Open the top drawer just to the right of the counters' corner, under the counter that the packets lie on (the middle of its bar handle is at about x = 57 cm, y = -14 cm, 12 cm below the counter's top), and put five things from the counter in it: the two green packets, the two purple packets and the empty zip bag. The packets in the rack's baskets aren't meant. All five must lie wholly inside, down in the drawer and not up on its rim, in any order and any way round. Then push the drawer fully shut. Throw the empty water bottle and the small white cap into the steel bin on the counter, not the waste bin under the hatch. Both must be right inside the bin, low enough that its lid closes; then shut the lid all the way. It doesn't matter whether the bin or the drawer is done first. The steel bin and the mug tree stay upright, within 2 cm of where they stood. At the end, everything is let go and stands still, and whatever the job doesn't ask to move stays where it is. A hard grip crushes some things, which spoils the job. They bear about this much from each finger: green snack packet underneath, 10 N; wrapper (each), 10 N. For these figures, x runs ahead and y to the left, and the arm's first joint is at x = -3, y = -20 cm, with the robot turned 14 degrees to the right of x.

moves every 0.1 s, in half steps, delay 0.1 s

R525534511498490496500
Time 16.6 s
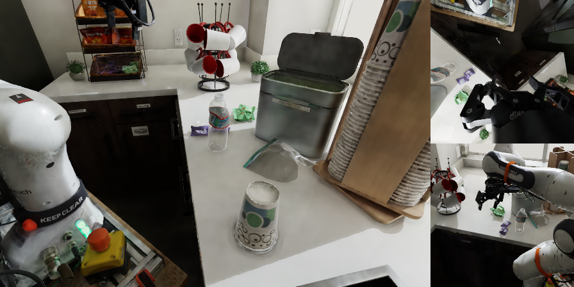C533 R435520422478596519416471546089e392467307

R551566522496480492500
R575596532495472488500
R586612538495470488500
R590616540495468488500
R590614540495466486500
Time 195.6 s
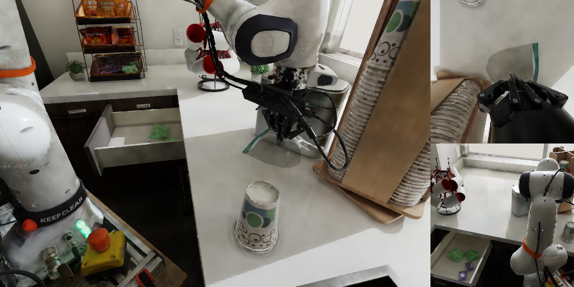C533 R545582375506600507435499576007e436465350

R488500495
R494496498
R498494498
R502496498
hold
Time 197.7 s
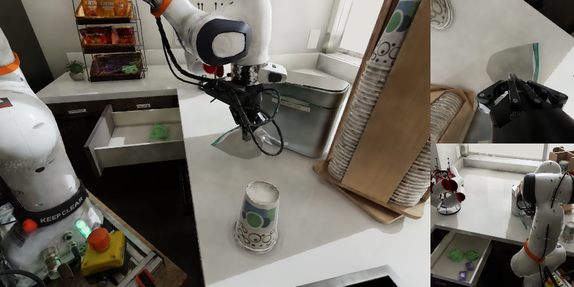C533 R520584388507600504441501581007e422460342

R432496533502508500493
R430496535502508500493
R428496533502508500493
R420498538500510500493
R434496531500508498493
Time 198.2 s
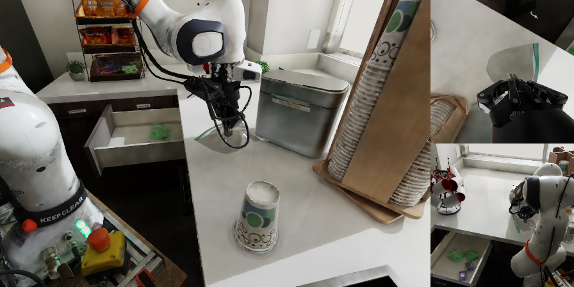C533 R508584395506600504445500583007e417459338

R432496533502508498493
R430498533502508498493
R422498536500508500493
R437498529500506500493
R434496531500508500493
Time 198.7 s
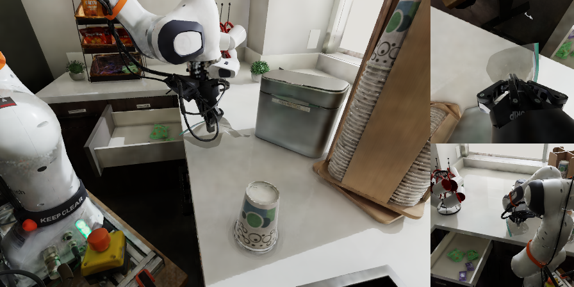C533 R493585403507600504448500585007e411459334

R432498533500508500493
R424498536500510500493
R439498529500508500493
R437498529500508498493
R432498533500508498493
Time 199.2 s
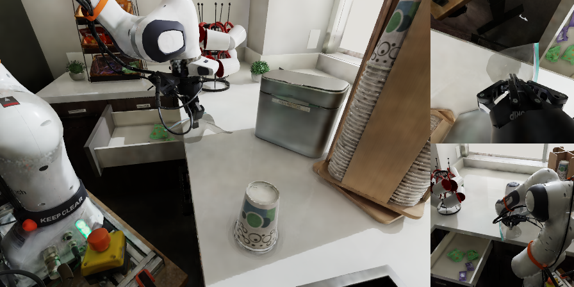C533 R482585409507600504451500587007e407459333

R422500538500510500493
R438498531500508500493
R436498531500508500493
R432500535502510502493
R422500540502510502493
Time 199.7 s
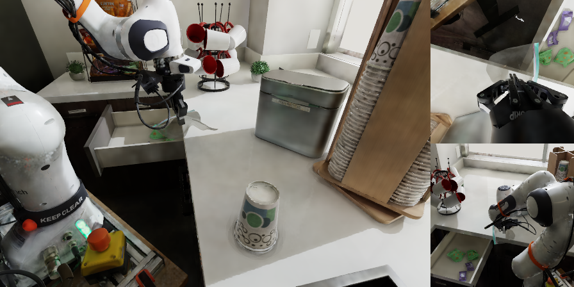C533 R469586416509600503454501589007e404459331

R434500535502508502493
R432500537502510502493
R428502541502510504493
R418504546502512504493
R434502537502510504493
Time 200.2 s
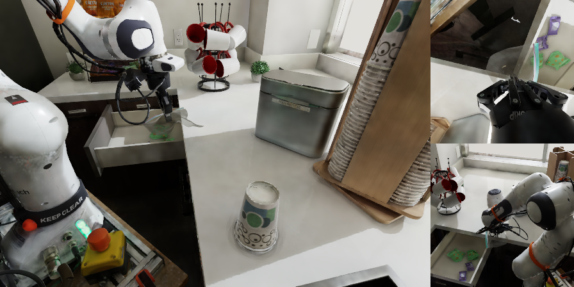C533 R456586423510599503458501591007e403459332

R434506541502510504493
R432508545500510506493
R421512552500512506493
R436512547500510506493
R435514555500510506493
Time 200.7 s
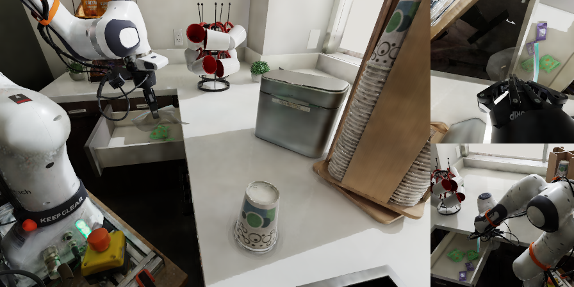C533 R443587430511599504462501592007e401459333

R435516561500512506493
R427518571498512508493
R439516559498510508493
R437518565498510508493
R437522569498510508493
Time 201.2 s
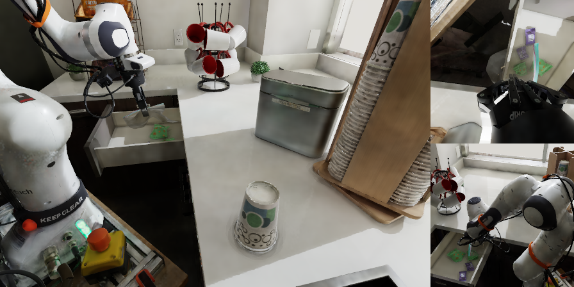C533 R433589438511599504466500594007e402459339

R428524577498510508493
R441522565498508508493
R443526569496508506493
R444528573496510506493
R438530581496510504493
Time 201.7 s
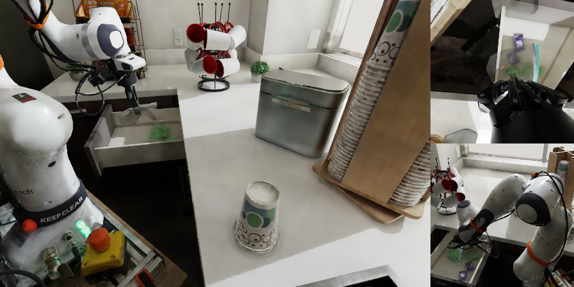C533 R421592449510599504471499596007e405460349

R449528570496508504493
R450532574496508504493
R450534578496508506493
R444536585496510506493
R455532572496508506493
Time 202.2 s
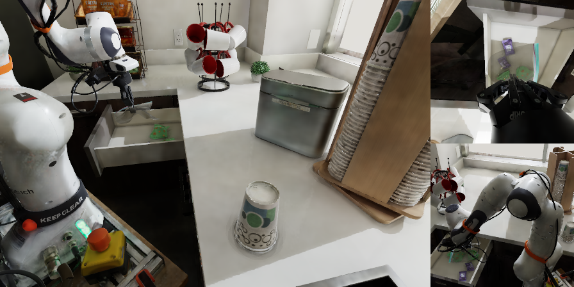C533 R413595459510599504474499597007e408462360

R452536574496508504493
R452536578496510504493
R446538586496510504493
R455534570494508504493
R459544568492510504493
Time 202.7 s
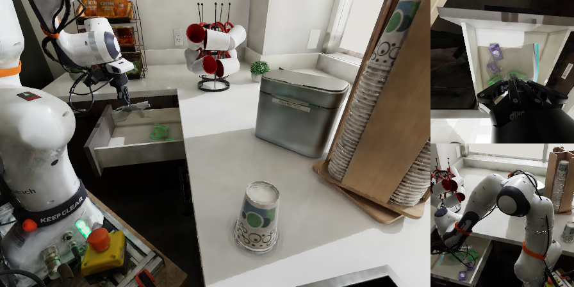C533 R403600471509599506477497597007e411466372

R461552568492512504493
R458560574492512502493
R469552559492510502493
R480568547492508502493
R488582537492506500493
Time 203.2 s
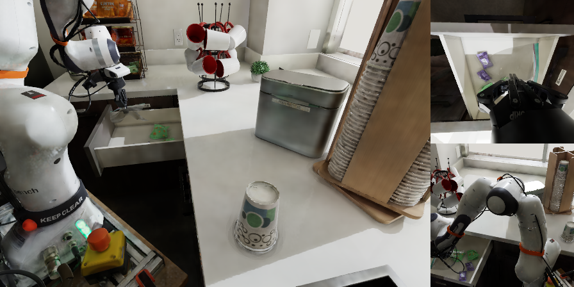C533 R396608481508600505481497598007e413473384

R492596534492504500493
R493578530494504500493
R495582528
R499578524
R503574520
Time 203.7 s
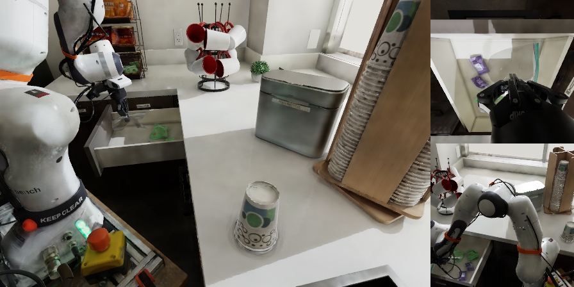C533 R394621483509600502482500598007e413480394

R503570516
R503560514
R503548514
R503540514
R503534514
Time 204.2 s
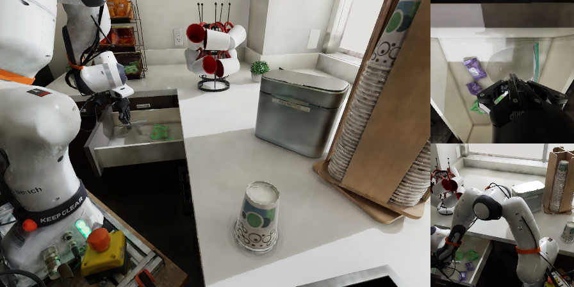C533 R394630483509600502482500598007e413486399

R503532514
R503532514
R503534512
R505534512
R505530512
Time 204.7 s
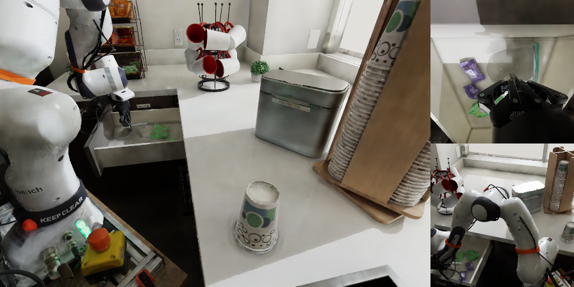C533 R394633483509600502482500598007e413487401

R505524512
R505518512
R506514510
R506514510
R504512508
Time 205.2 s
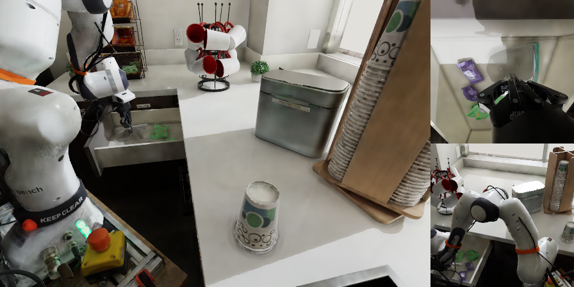C533 R394635484509600502482500598007e413489402

R502510506
R500506502
hold
hold
R502500494
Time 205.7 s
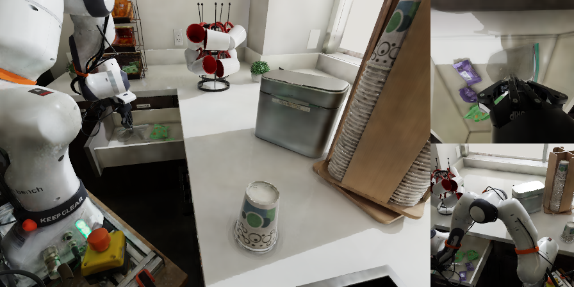C533 R394636485509600502483500599007e413490403

R502500494
R502500494
R502500496
R500500496
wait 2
R500498498500500500523
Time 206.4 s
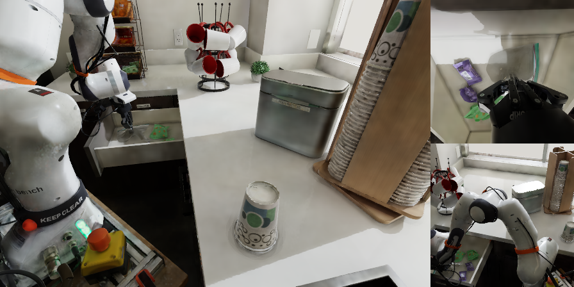C533 R394636485509600501483500599007e413490403

R500498498500500500523
R500498498500500500522
R498498500502500502512
hold
hold
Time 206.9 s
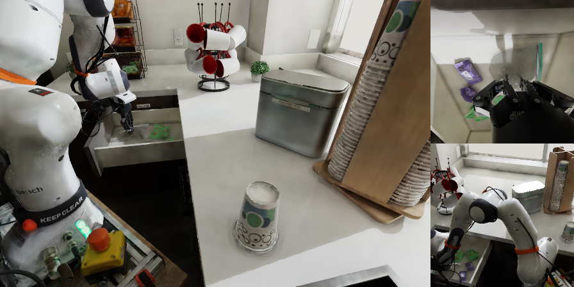C533 R395637485509600501483501599030e413490403

hold
hold
hold
hold
hold
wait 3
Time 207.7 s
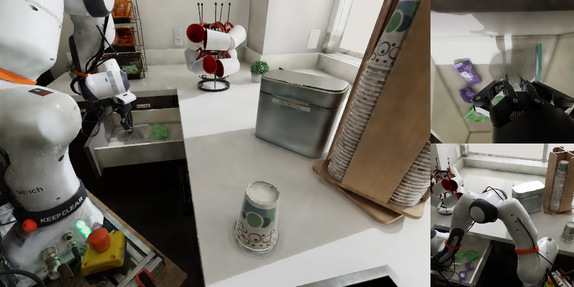C533 R394637485508600502483500599030e413490403

R498454496
R494410492
R473378477500498494500
R454362456499496486500
R437384437497496480500
